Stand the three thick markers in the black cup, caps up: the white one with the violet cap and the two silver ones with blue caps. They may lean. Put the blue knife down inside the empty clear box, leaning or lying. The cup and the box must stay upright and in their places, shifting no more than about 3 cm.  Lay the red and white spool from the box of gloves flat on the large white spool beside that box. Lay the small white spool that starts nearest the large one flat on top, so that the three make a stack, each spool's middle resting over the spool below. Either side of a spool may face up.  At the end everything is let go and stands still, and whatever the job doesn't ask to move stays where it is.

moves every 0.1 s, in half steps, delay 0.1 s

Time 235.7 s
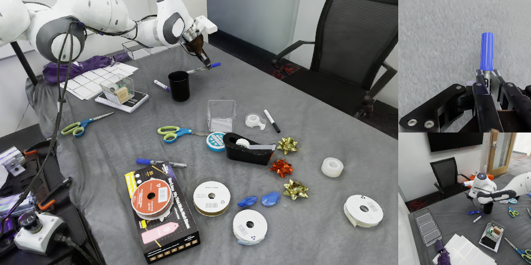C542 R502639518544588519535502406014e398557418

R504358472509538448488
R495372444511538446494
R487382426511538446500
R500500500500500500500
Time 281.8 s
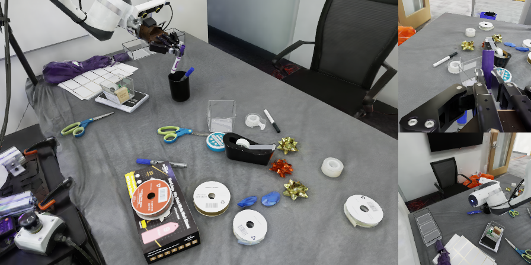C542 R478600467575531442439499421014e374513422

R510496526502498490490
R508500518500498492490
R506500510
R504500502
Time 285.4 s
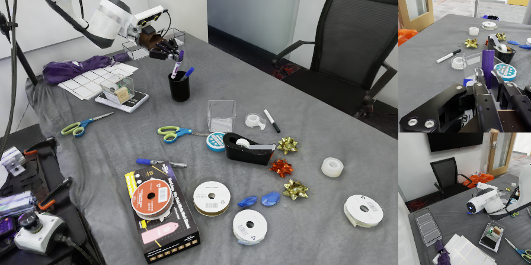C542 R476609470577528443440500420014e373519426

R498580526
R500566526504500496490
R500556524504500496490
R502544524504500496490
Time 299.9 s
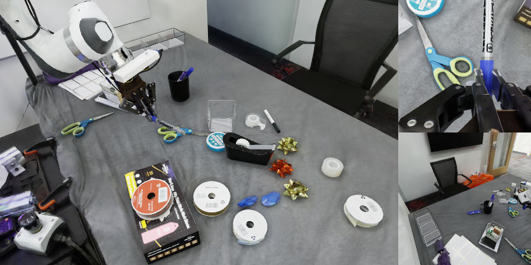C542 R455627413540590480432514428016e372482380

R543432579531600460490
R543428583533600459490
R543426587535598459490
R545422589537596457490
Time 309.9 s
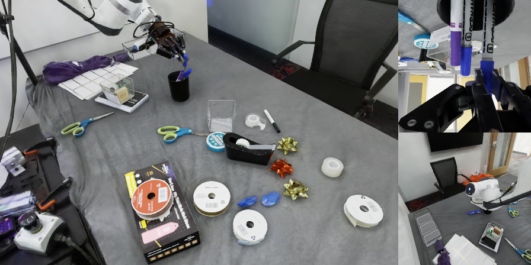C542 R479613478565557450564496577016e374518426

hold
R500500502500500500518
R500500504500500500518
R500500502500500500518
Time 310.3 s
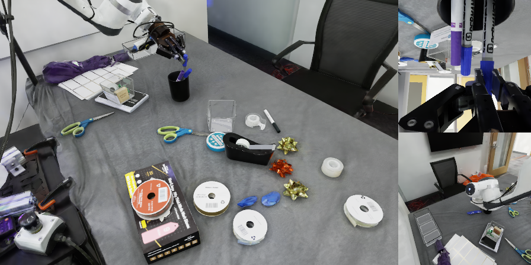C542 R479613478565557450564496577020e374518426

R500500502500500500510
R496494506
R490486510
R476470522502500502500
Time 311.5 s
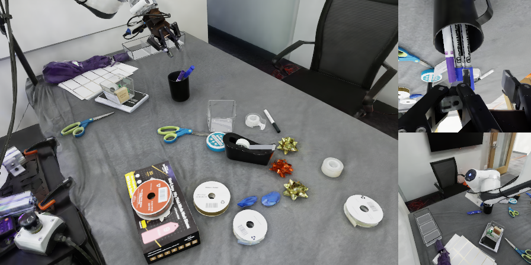C542 R471612489550579465573484567046e375513421

R491568568569542541505
R491566572565544543510
R493568574563546545505
R499568574559546545509
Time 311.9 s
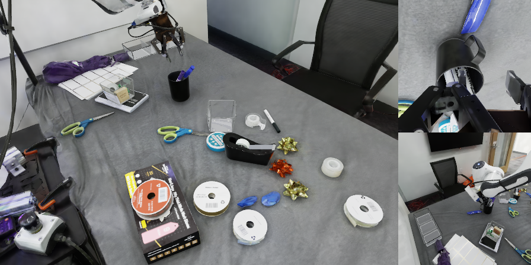C542 R468620496527595486587483547055e383513417

R503568574557544547500
R509570568549538541507
R511570564541532537500
R515568554530524526500
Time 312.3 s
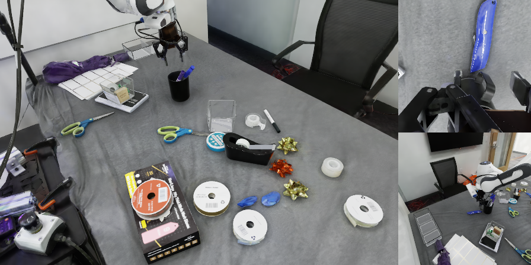C542 R466628502507600504596492528062e390518414

R515566548522516516500
R515556542516512510500
R515548538512508506500
R515532532510508504500
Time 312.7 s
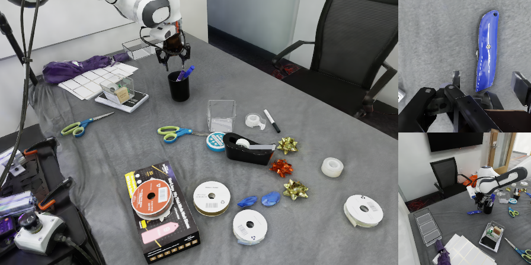C542 R465637506498599512598499520065e395525414

R520520528510508504500
R520512524510508502500
R518508522510508502500
R516508520510508504500
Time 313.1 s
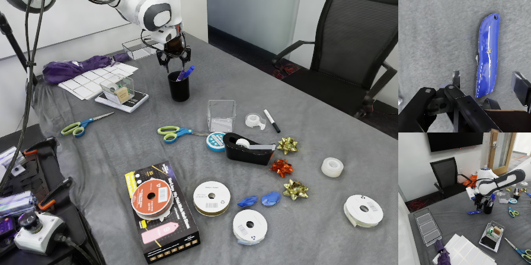C542 R465639507498599513598499520065e396528415

R514508518508506504500
R514508516508506504500
R512508510506504502500
R510504506
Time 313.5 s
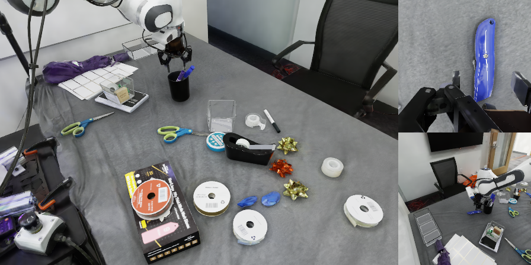C542 R466640509497599516598500518065e396530415

R504502502
hold
R496496502
R496496500
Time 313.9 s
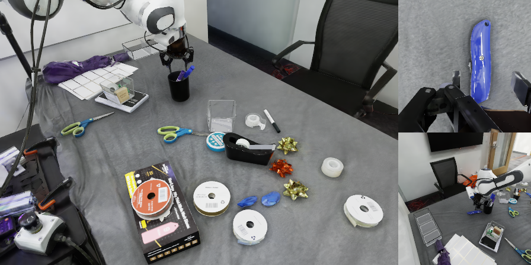C542 R468641510497598517599500517065e397531415

R498498498
R498498496
R498498496
R498498496
R498498496
R498498496
R498498496
R498498496
R498498496
R498498496
R498498496
R498498496
R498504500
R498508504
R498510504
R498514508
R498520510
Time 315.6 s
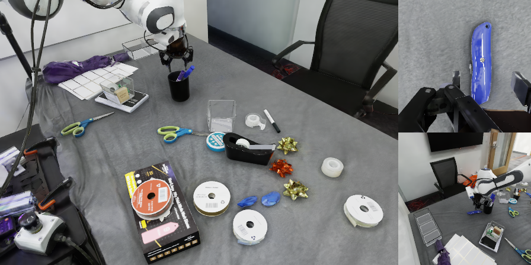C542 R467641510497598518599500517065e397531415

R500522512
R502526514
R504526518
R506526520
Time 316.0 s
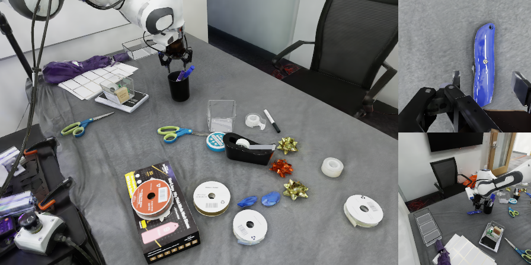C542 R466642511496598517598501518065e397532415

R508526522
R510526524
R510524524
R510526524
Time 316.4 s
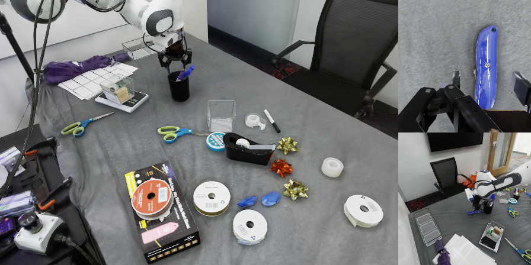C542 R466644512496599517598501518065e397534416

R510528524
R510526522
R510526522
R510528522
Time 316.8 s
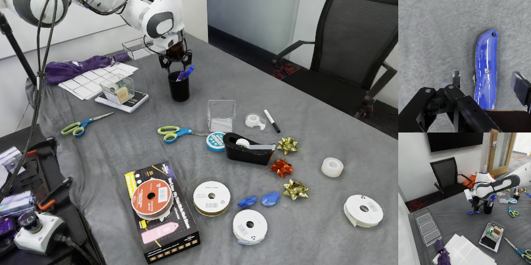C542 R466646513497598517598500519065e397537417

R508526520
R508528520
R508528518
R508526516
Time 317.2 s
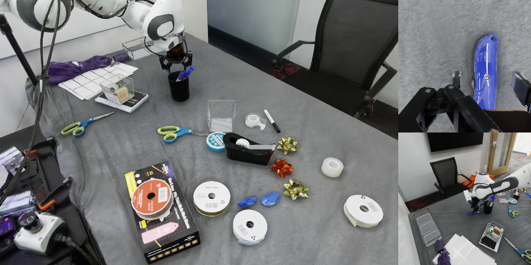C542 R466648515497598518598500519065e397540418

R506528514
R506528514
R504528512
R504528512
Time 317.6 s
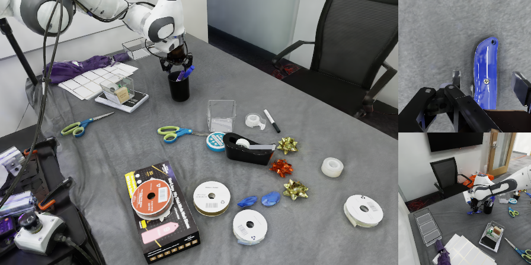C542 R466651516497598518598500519065e397542419

R504530510
R506526508
R506526508
R506528508
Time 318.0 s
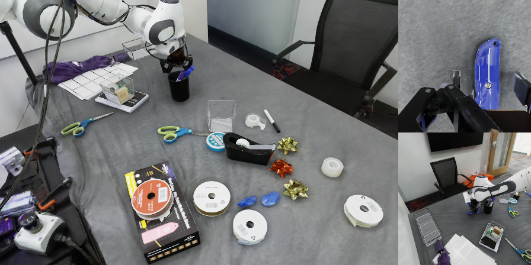C542 R466653516497598518598500519065e396545419

R506524508
R504526508
R504526508
R504524508
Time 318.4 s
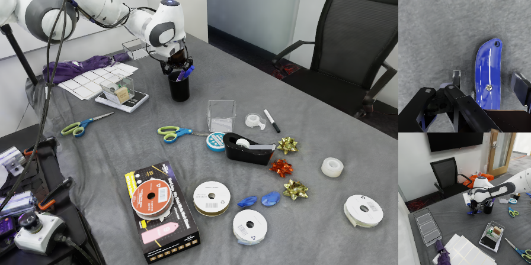C542 R466655516497598518598500519065e397547420

R506526508
R506526508
R506524508
R504526508
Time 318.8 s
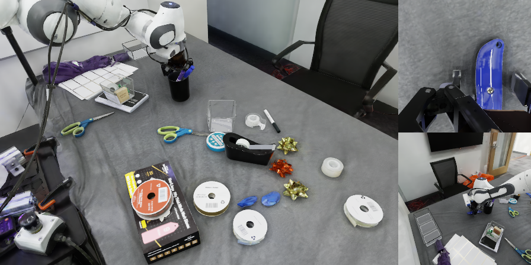C542 R466657517497598518598500519065e397549420

R502532506
R500500500500500500500
hold
hold
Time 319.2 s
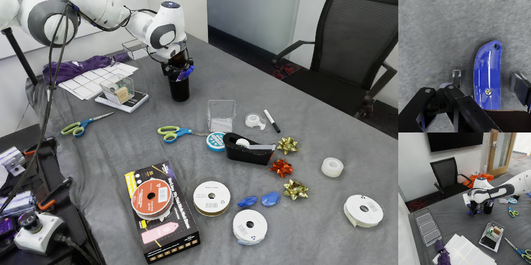C542 R466657517497598518598499519065e396549420

hold
R500500500500500500460
R500498500500500500460
R500500498500500500460
R498504498500500500460
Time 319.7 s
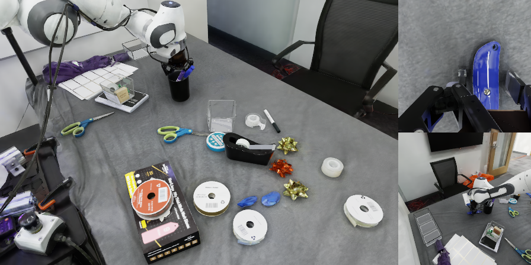C542 R467656518497598518598499519048e396549420

R498508496498500500460
R498508496498500500467
R494508504498500500468
R490508512498500500468
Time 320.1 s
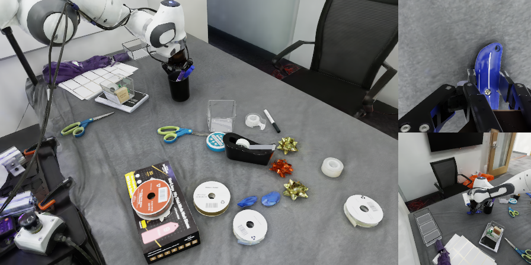C542 R467656518497598518598499519032e396549420

R482504528498500500468
R473502546
R467492559
R469482570
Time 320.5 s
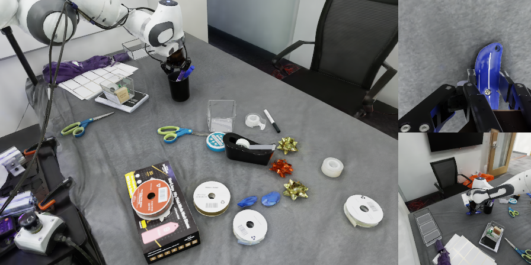C542 R465656519497598518598499520032e395549421

R481446564
R491412556502506500490
R503368534504506500490
R510336514504506502490
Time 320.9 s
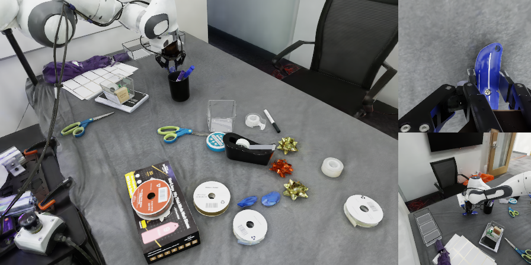C542 R459650529497598518598499521032e392550424

R512312494506506504490
R508302480508506506490
R509306460510506508490
R507312444514504510490
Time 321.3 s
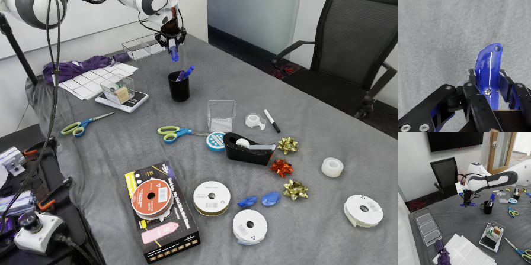C542 R463625532499597524598496519032e392537422

R517336416520502512490
R530358392528500512490
R546388369534502513490
R554410355536502511490
